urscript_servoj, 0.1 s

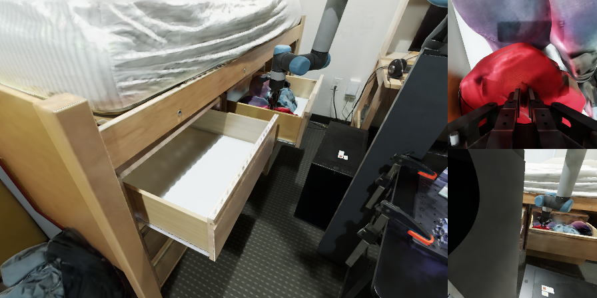R joints -205 -12 96 -174 -90 -28, 559 -116 -528, 0 0 -100, 4 -100 0, 10. Camera 105 899 -18, 49 -63 -60, -78 -62 2
servoj([-3.5826, -0.2125, 1.6832, -3.0353, -1.5706, -0.4813])
rq_move(225)

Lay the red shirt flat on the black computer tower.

servoj([-3.5825, -0.2199, 1.6875, -3.0306, -1.5709, -0.4812])
rq_move(255)
